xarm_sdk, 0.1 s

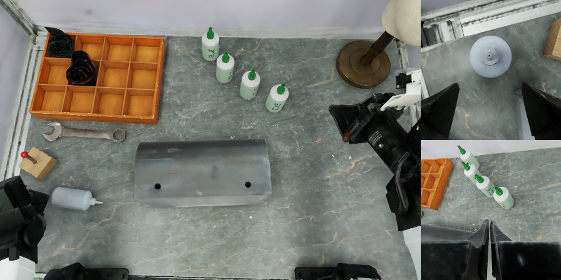R 361 -257 277, 88 32 -34, 19 -91 -37, 0. L 157 450 95, 17 68 -71, 97 -26 -2, 81. Camera 116 2 866, 29 0 -96, -1 -100 0
right.set_servo_cartesian([360.9, -257.1, 277.1, -133.1, -59.9, -31.0])
right.set_gripper_position(0)
left.set_servo_cartesian([157.0, 450.0, 94.8, -178.5, -44.7, 73.9])
left.set_gripper_position(818)

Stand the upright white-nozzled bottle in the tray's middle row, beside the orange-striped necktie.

right.set_servo_cartesian([370.7, -290.3, 254.8, -155.9, -63.9, -18.4])
left.set_gripper_position(827)
